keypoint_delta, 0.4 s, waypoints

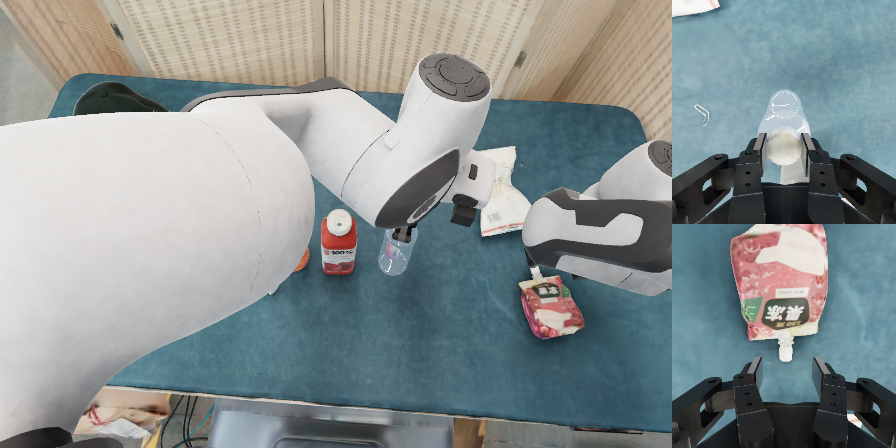R 391 742 272, -1 100 0, -100 -1 -7, 45. L 113 633 294, 0 100 0, -31 0 -95, 29. Camera 813, 0 91 42, 100 0 0

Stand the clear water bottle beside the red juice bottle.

R500500500500500500500500500 L499501499507500521493500477
